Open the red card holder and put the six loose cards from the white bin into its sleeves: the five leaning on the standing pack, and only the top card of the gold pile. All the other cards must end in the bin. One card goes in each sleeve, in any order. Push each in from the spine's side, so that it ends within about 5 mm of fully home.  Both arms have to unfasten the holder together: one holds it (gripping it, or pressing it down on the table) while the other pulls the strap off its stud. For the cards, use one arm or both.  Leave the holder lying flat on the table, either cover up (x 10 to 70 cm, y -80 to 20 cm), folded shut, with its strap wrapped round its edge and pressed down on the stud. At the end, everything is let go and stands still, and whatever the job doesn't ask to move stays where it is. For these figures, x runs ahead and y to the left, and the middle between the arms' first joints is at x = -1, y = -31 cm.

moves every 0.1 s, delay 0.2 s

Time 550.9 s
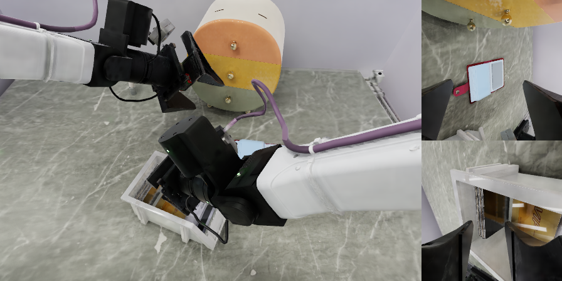C548 R479613319453566559565571472044 L501593366572549549562423487091

R503507497
R503506497
R503506497
R503505497
R502504497
R501502498
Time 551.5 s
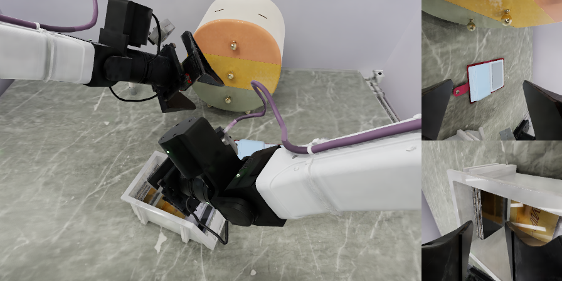C548 R479614319454567558566570471044 L501593366572549549562423487091

hold
hold
hold
hold
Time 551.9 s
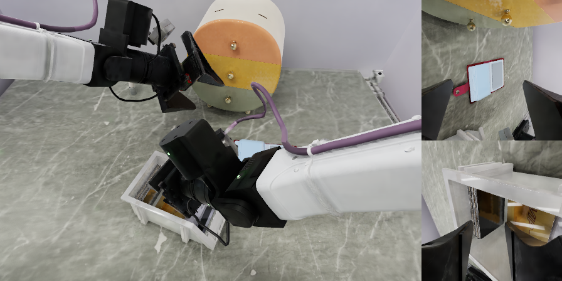C548 R479614318454567558566570471044 L501593366572549549562423487091

hold
R501501500
hold
R501502500
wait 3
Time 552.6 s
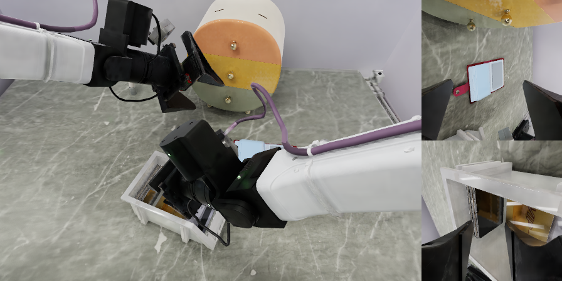C548 R479615318454568557566569471044 L501593366572549549562423487091

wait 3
R499500500
R498499499
R498499499
R499499499500500500484
R499499499500500500484
R499499499500500500488
hold
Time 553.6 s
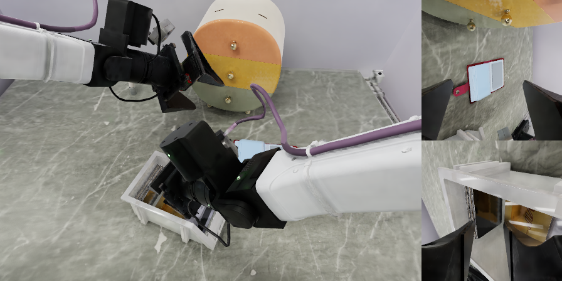C548 R479615318454568557566569471029 L501593366572549549562423487091

R499499499
R499499499
hold
hold
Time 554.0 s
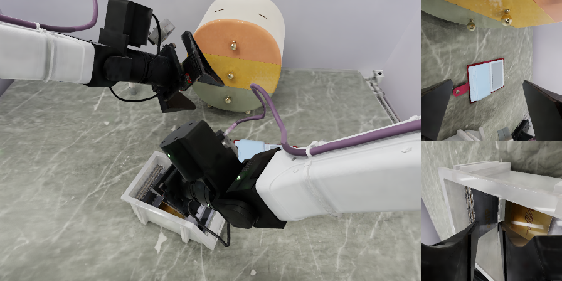C548 R479615317454568557567569471028 L501593366572549549562423487091

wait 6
R499497501
R499496501
R502497501
R504498500500500500500
R506499499499499499495
R508501498499499499495
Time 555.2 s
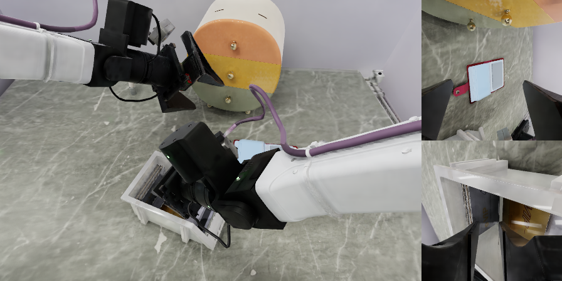C548 R480615317454569556567568471028 L501593366572549549562423487091

R510503498498499498490
R511503497498498498493
R511502497498498498495
R511502497498498499500
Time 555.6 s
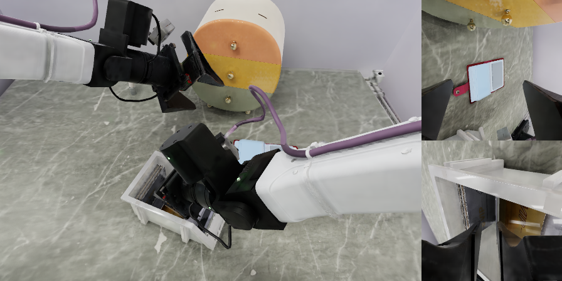C548 R481617316455570555569566470017 L501593366572549549562423487091

R512501498499498499500
R511499499
R508497500
R505494501
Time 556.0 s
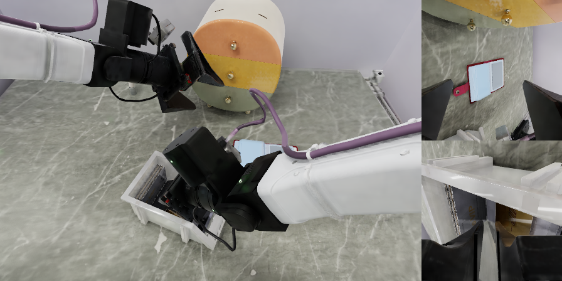C548 R483619315457573553571564470017 L501593366572549549562423487091

R503493501
R503493501
R503493501
R503493502
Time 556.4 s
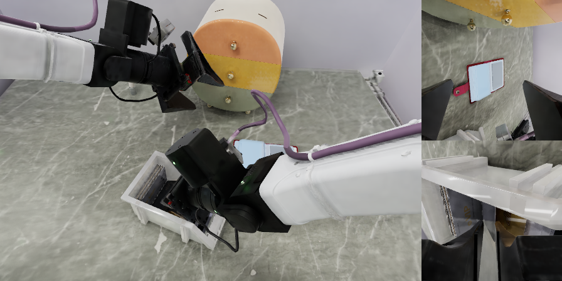C548 R483620314457573553571564470017 L501593366572549549562423487091

R502495502
hold
hold
hold
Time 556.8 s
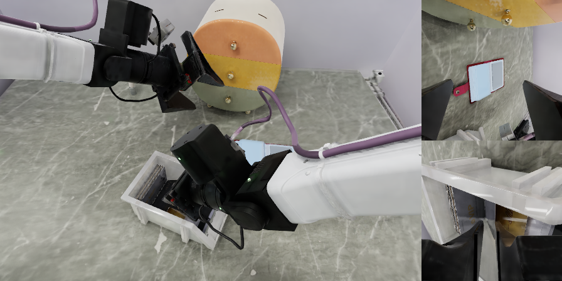C548 R484618315455572553570565471017 L501593366572549549562423487091

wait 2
R499500500499500500495
R499500500499500500495
R498497501500500501492
R498493502501500501494
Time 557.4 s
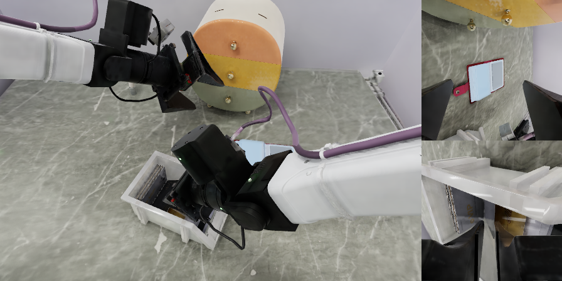C548 R484618315455572553570565471013 L501593366572549549562423487091

R498489502502501502495
R497486502502501503495
R502475502502501503500
R507468501502502503500
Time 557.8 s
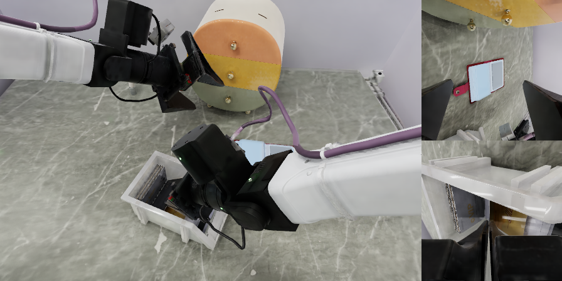C548 R484617315454571553570566472001 L501593366572549549562423487091

R513461499501502503500
R517458498501503502500
R524462494501502504500
R530467491502502507500
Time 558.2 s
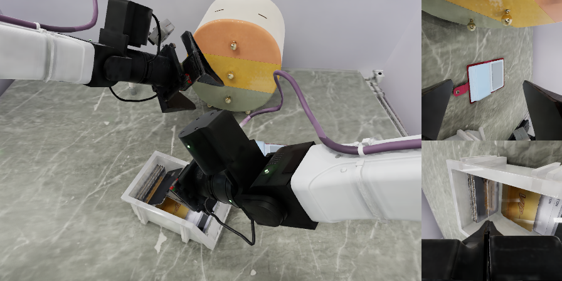C548 R486605315451567556566570473000 L501593366572549549562423487091

R532471489502501509500
R538484486501501505500
R538491483499500503500
R540498481
